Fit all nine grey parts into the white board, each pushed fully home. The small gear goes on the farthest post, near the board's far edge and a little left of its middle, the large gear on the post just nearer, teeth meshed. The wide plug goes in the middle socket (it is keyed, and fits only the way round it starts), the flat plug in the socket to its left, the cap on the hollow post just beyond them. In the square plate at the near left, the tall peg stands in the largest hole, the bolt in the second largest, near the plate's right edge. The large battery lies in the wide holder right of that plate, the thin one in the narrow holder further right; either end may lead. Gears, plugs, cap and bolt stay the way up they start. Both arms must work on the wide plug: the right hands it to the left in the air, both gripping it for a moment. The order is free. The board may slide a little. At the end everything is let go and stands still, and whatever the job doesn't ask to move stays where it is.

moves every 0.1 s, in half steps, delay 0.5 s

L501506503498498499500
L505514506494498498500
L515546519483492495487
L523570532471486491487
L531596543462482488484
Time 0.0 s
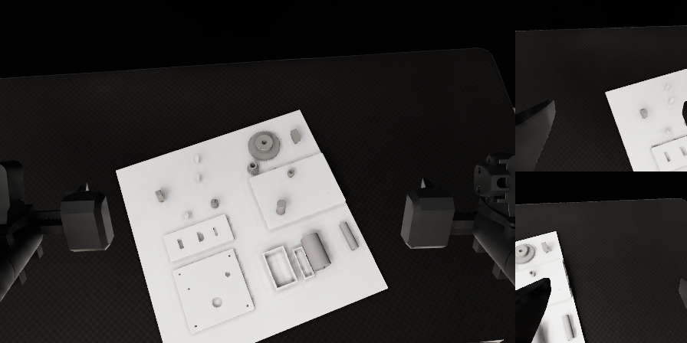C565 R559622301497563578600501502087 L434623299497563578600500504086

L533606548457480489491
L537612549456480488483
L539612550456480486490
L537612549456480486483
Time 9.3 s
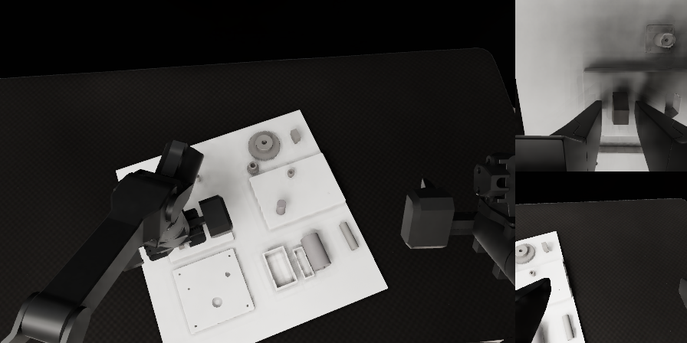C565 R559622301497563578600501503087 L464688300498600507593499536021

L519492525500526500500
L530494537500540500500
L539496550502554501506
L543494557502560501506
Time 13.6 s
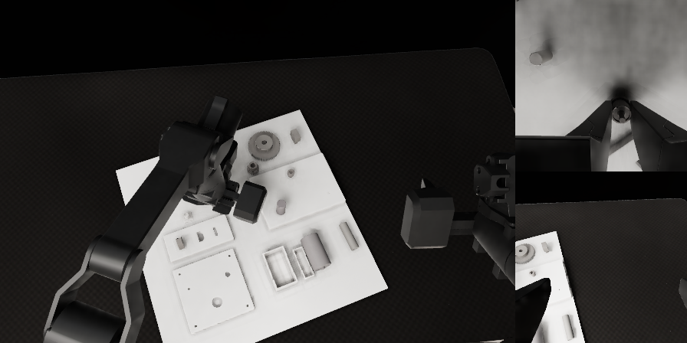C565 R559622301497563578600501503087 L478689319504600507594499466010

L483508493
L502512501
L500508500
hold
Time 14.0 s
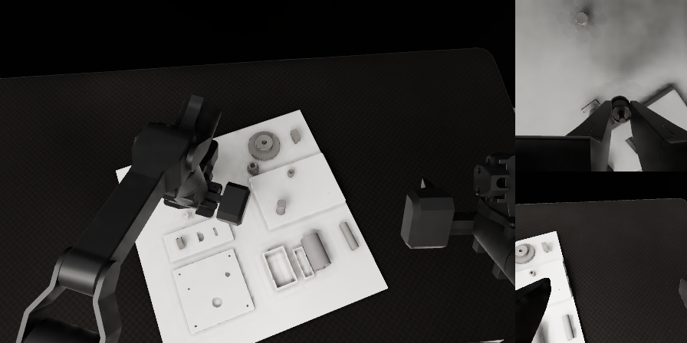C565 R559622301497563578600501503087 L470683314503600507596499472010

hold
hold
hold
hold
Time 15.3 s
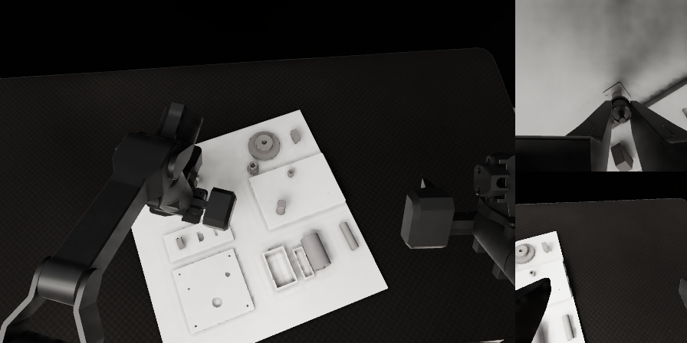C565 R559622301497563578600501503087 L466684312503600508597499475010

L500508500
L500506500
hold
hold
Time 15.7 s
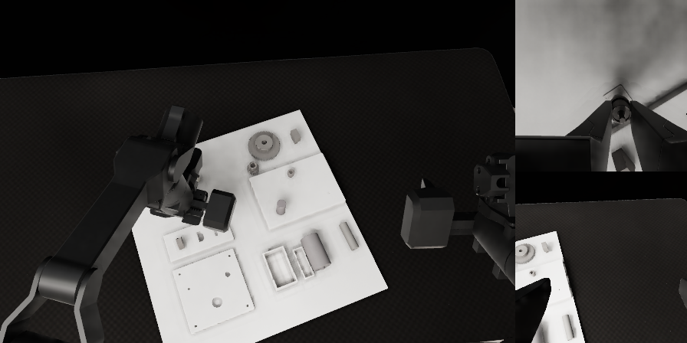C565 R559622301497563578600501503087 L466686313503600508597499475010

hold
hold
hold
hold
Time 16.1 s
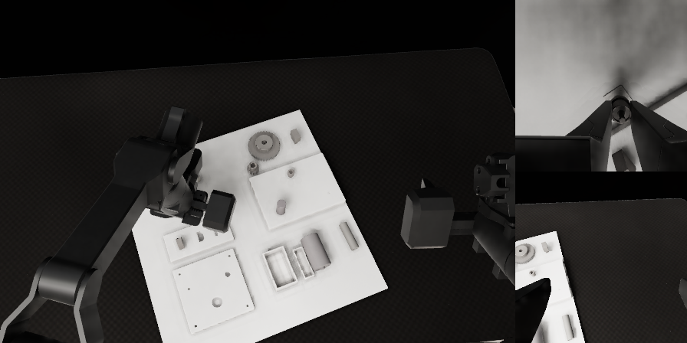C565 R559622301497563578600501503087 L466686313503600509597499474010

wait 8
L501500498497500501514
L501498498497500501514
L500488500500500500508
L500478500
L497466501
L500456500
L505468506
L511488512504500499500
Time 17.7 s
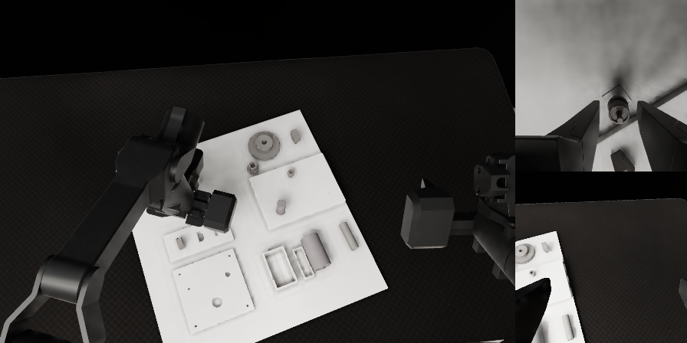C565 R559622301497563578600501503087 L466686312503600508597499474024

L535498536514504494507
L557502558521508492507
L580500579529510488510
L590498589533510487505
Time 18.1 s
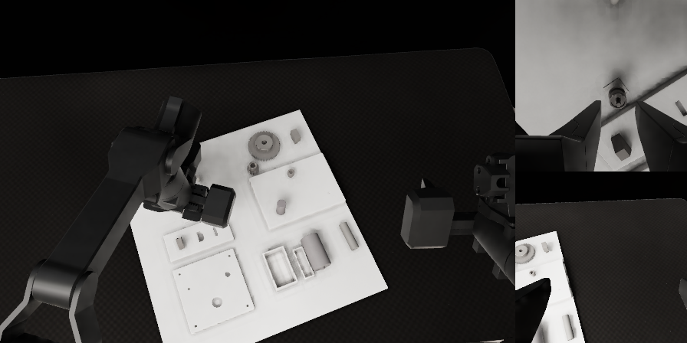C565 R559622301497563578600501503087 L466679313503600508597499474023

L592498596536512486510
L590500595537512489506
L584498587535510490510
L576500578531510489506
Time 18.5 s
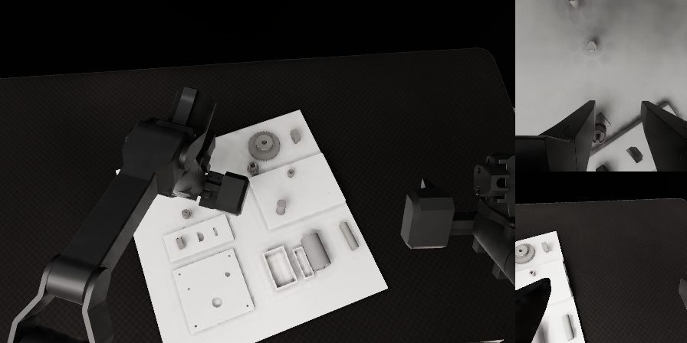C565 R559622301497563578600501503087 L474679321507598519596499471032

L550504555521506492500
L530510532512504495500
L510512514
L505508504
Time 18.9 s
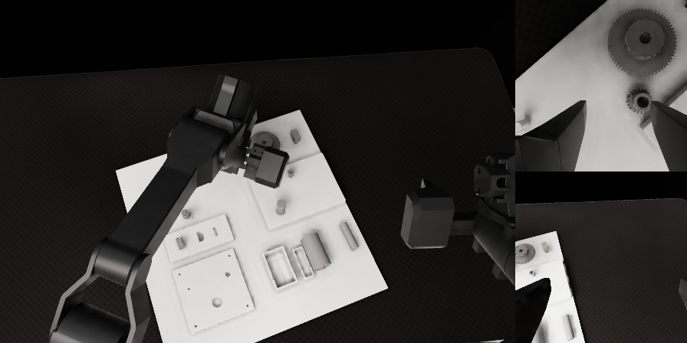C565 R559622301497563578600501503087 L492680340518589541593498463044

L500506500
L500504500
hold
hold
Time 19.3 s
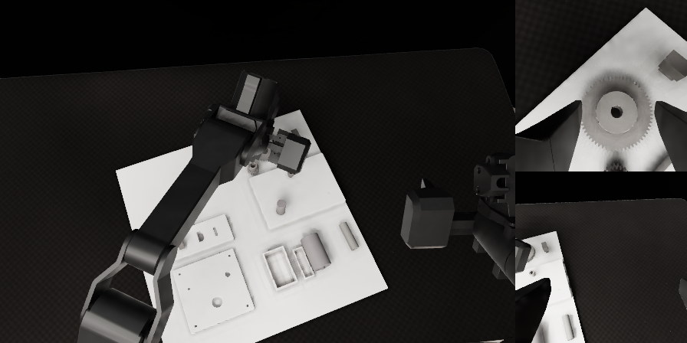C565 R559622301497563578600501503087 L501682349524583551591499459049

hold
hold
L500504500
L500506500
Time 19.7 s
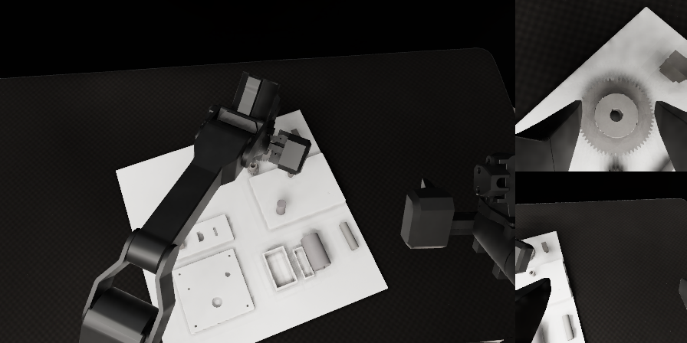C565 R559622301497563578600501503087 L502683349524582551591499459049

L500516500499500502494
L499522502497500501494
L497520501
L500514500
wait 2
L500500500500500500479
L500500500500500500479
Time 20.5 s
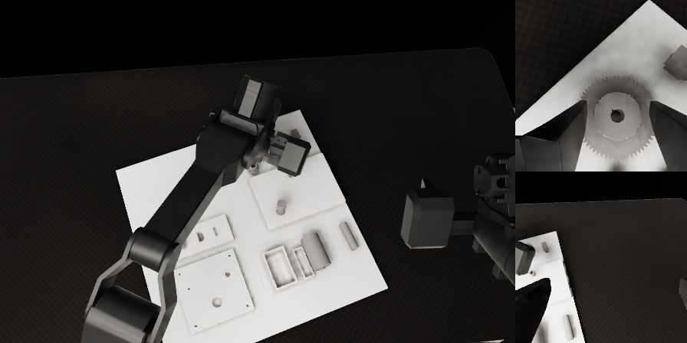C565 R559622301497563578600501503087 L502686349523583550591499459043

L500500500500500500491
L500500500500500500493
L500500500500500500493
L500500500500500500493
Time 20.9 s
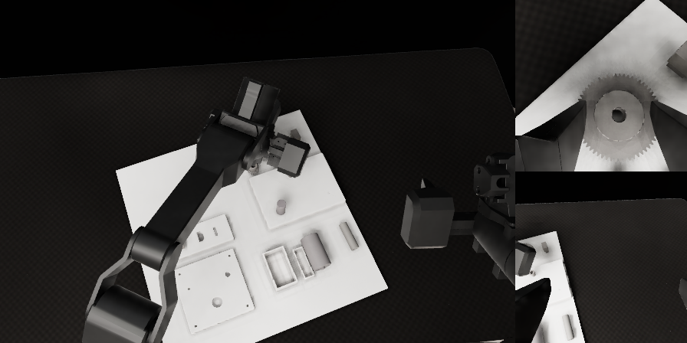C565 R559622301497563578600501503087 L502687349523583550591499459038

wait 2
L500500500500500500504
L501500498500500500490
L500490500
L500480500500500500504
L490464493
L479454485500498500500
L445466468500492500500
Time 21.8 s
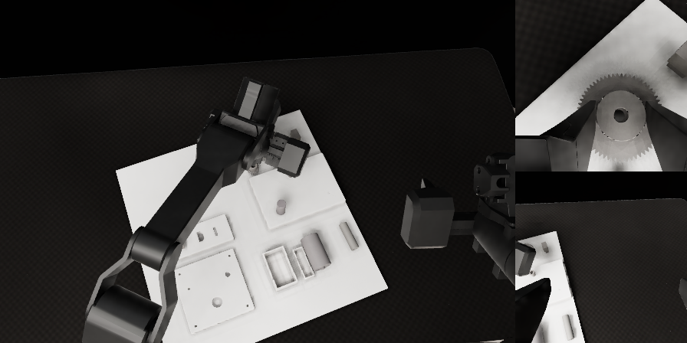C565 R559622301497563578600501503087 L502687349523583551591499459030

L418486453500486500500
L398502445500482500500
L393500441500482500500
L405500447500486500500
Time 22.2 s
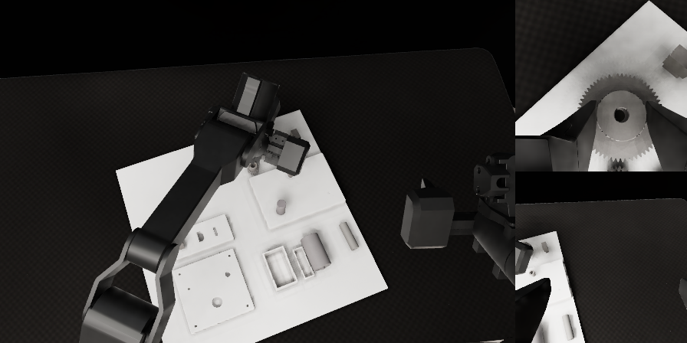C565 R559622301497563578600501503087 L500682349523583550591499459029

L423502457500490500500
L455508476500494500500
L481512488
L495510496
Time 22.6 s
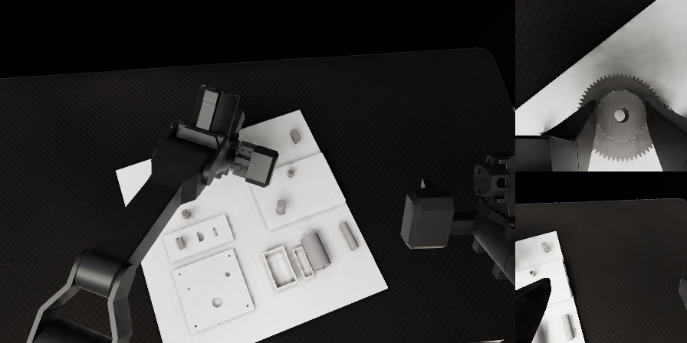C565 R559622301497563578600501503087 L484679339519583552595499468029

L498504499
hold
hold
hold
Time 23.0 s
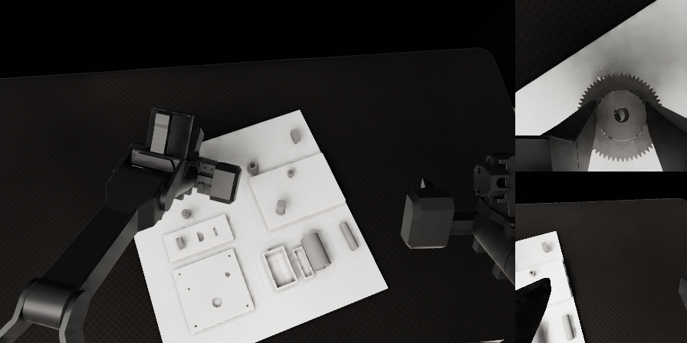C565 R559622301497563578600501503087 L470680332515584553597499475029

hold
hold
hold
L500500500
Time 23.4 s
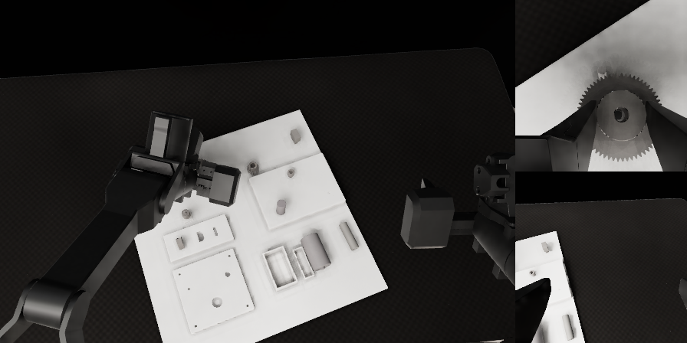C565 R559622301497563578600501503087 L470681332515584553597499474029

L502502501501498498500
L500506500
L499506502
L500506500
L501504498
L501504498
L499504497
L501504498
L503504499
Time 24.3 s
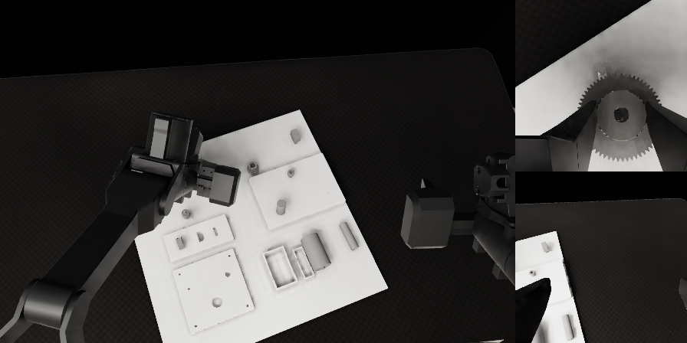C565 R559622301497563578600501503087 L470681332515583554597499475029

L501500503
L501500504
hold
L497502501
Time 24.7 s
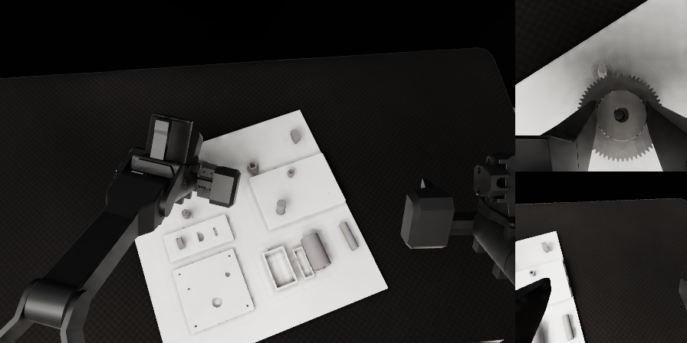C565 R559622301497563578600501503087 L470682332515583553597499475029

L499504497
L499504497
hold
L501504496
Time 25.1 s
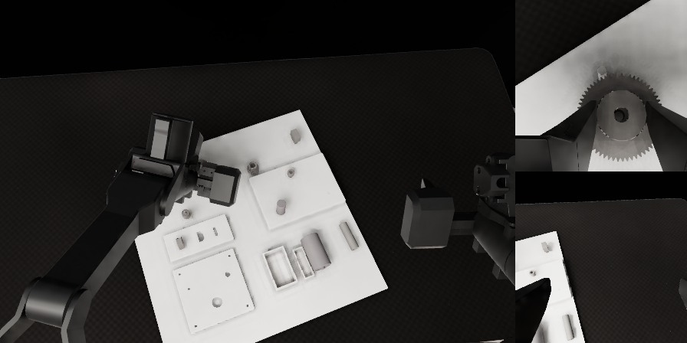C565 R559622301497563578600501503087 L470682332515583554597498475029

L503506499
L500508500
L501510503
L500514500
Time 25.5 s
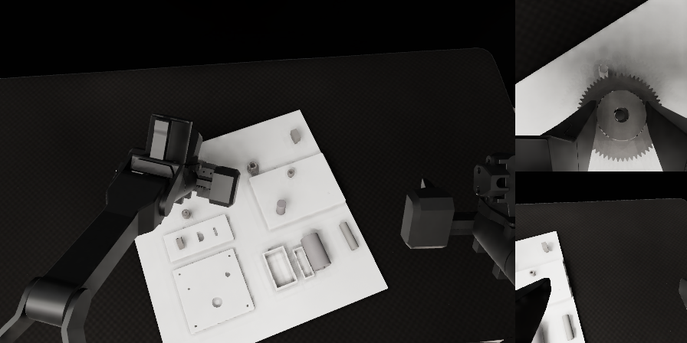C565 R559622301497563578600501503087 L470683332515583553597498475029

L500514500
L500512500
L500512500
L500512500
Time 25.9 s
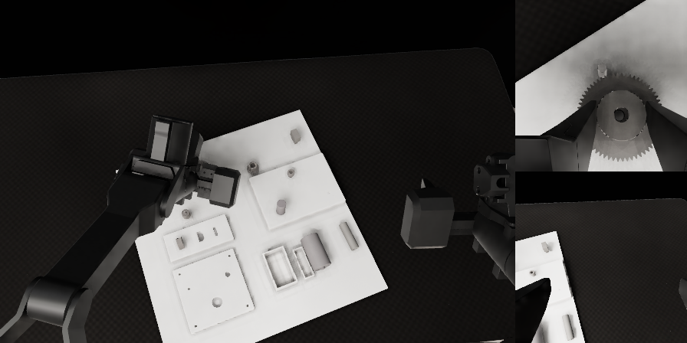C565 R559622301497563578600501503087 L470683332515583554597498475029

L500508500
L501504498
hold
L501504498
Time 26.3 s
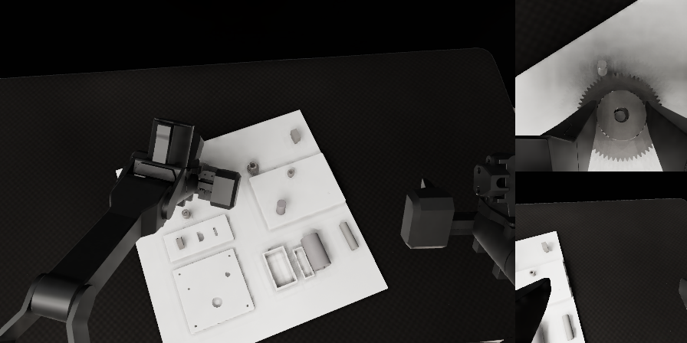C565 R559622301497563578600501503087 L470686332515583553597498475029

hold
hold
hold
hold
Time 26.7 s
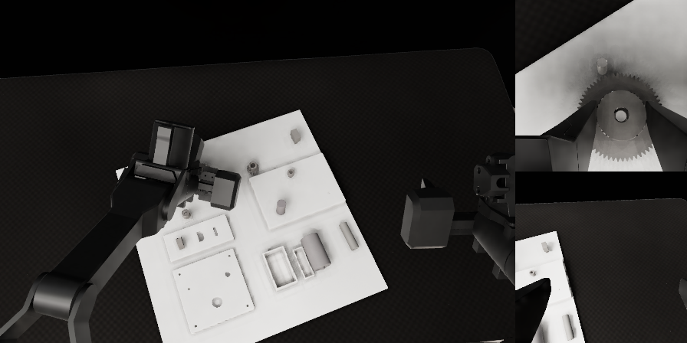C565 R559622301497563578600501503087 L470687332515583554597498475029

hold
L500500500500500500514
L500500500500500500513
L500492500500500500508
L500484500
L500472500
L499464502
L509472505
L519484506499500502500
L555490511491498503495
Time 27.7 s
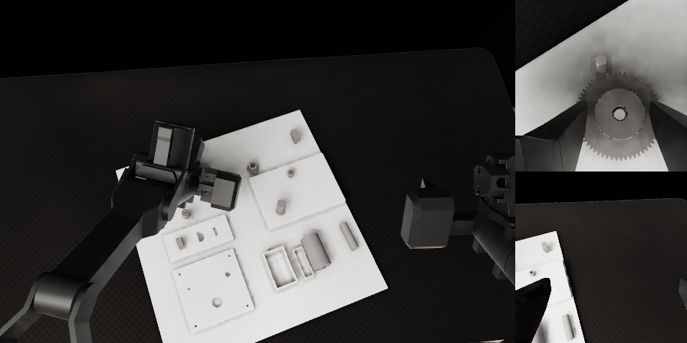C565 R559622301497563578600501503087 L470687332515583553597498475042

L587492517484496503495
L605490520482496503495
L607490521482496503500
L575498515489496503500
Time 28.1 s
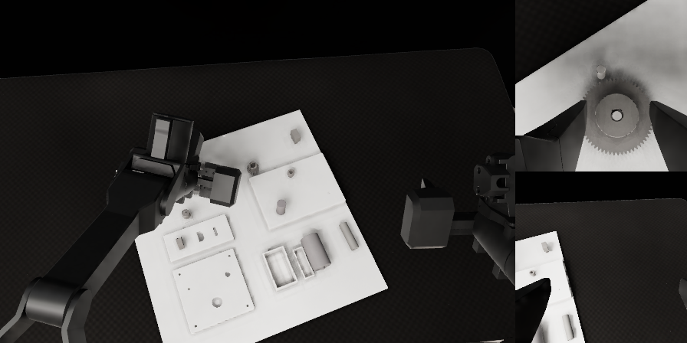C565 R559622301497563578600501503087 L471682332515583553597498475042

L543502509493498502500
L517508505
L506508502
L500504500
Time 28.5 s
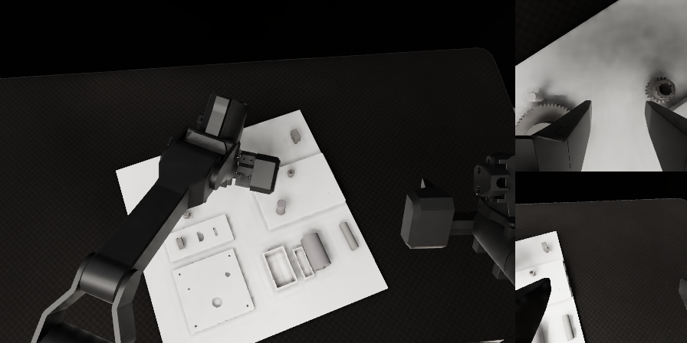C565 R559622301497563578600501503087 L488681335512589544597499477034

hold
L501496503
L501494503
L501494503
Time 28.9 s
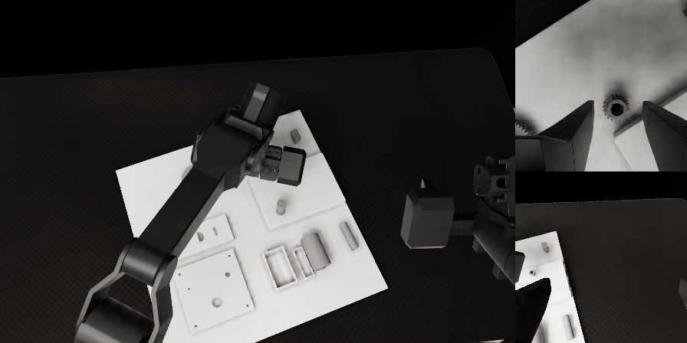C565 R559622301497563578600501503087 L496683337509592539598499479033

hold
L501496503
hold
hold
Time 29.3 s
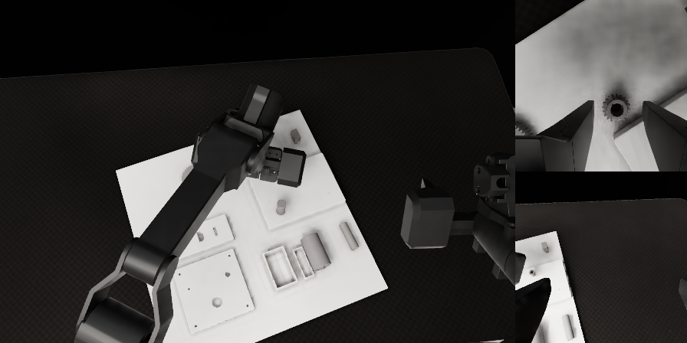C565 R559622301497563578600501503087 L496684337509592539598499479033

L500502500
L500506500
L498514499500500500493
L498520499501500498493
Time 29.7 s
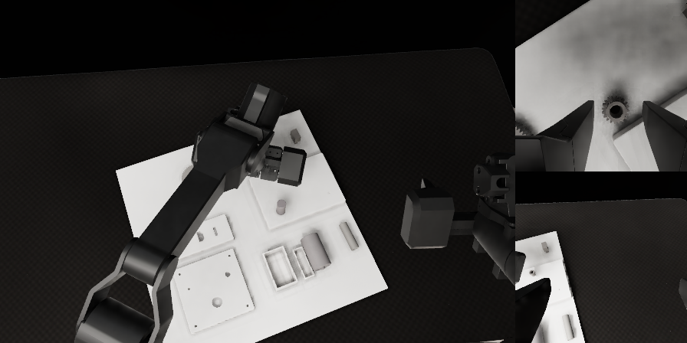C565 R559622301497563578600501503087 L496683337510591539598499479033

L500516500
L499508502
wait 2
L500500500500500500482
L500500500500500500482
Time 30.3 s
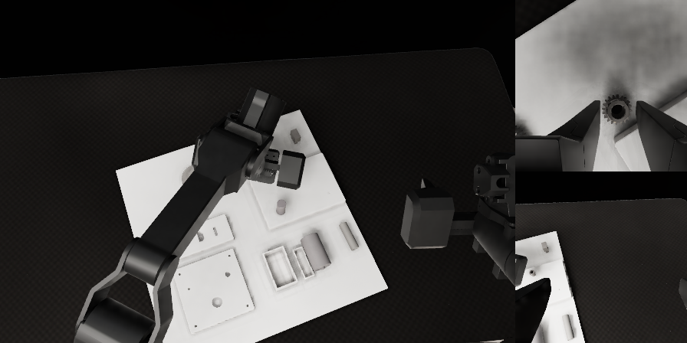C565 R559622301497563578600501503087 L496686337510591540598499479025

L500500500500500500494
hold
hold
hold
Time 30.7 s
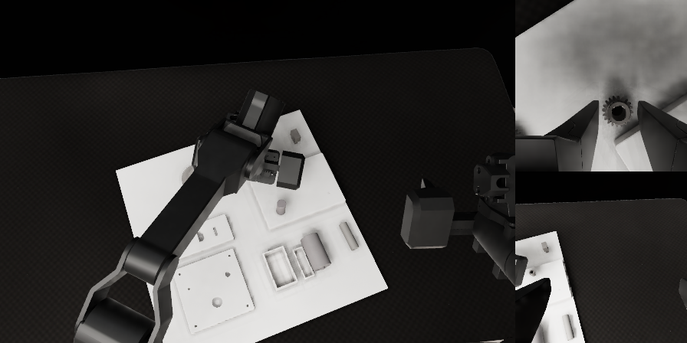C565 R559622301497563578600501503087 L496686337510591540598498479020

L500500500500500500504
hold
hold
hold
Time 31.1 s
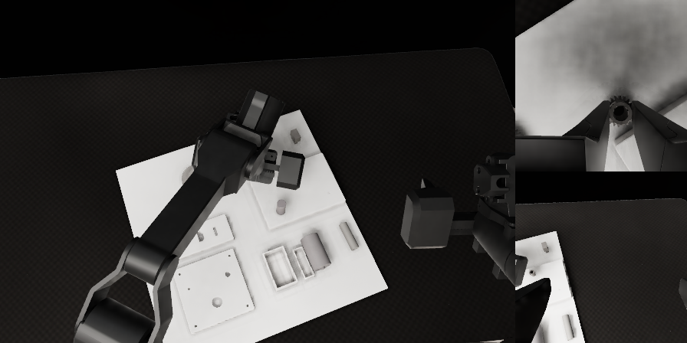C565 R559622301497563578600501503087 L496686337510591540598498479012

L500496500
L500492500
L491482501500498500500
L482478498499494502500
L446474500500484500500
L414476500500476500500
L391480499500470500500
L391482499500470500500
L425490499502478501500
L454498500502486501500
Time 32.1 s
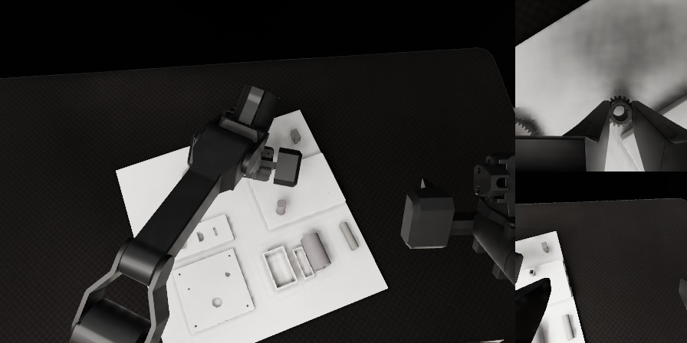C565 R559622301497563578600501503087 L493683337509591540598499481012

L484508499
L494508500
L500506500
hold
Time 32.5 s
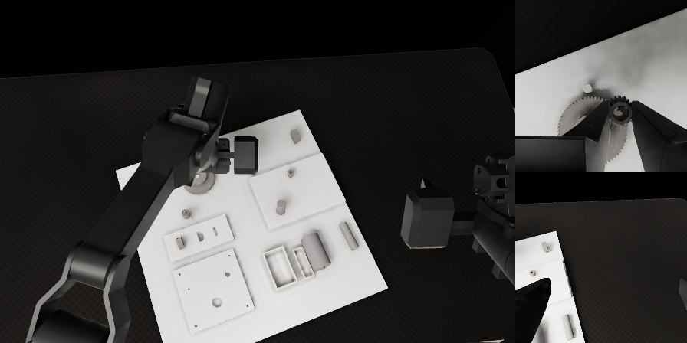C565 R559622301497563578600501503087 L473679337501591541600499501012

hold
hold
hold
hold
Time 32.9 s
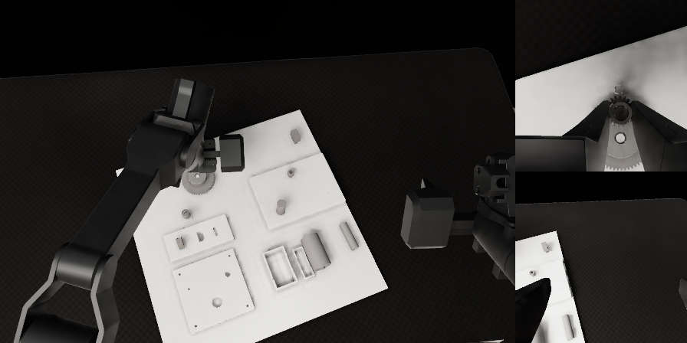C565 R559622301497563578600501503087 L469680338499591541600499505012

L500500506500504500500
L500500515498506499500
L502498521500508500500
L500502521500508500500
L500504513
L501508504
L501506498
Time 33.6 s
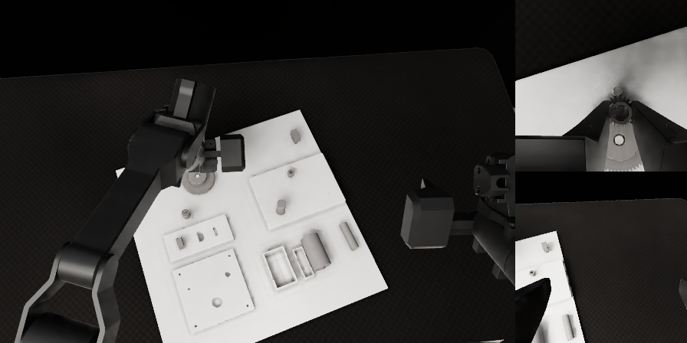C565 R559622301497563578600501503087 L469681338499591541600499504012

hold
hold
L501500498
L503500499
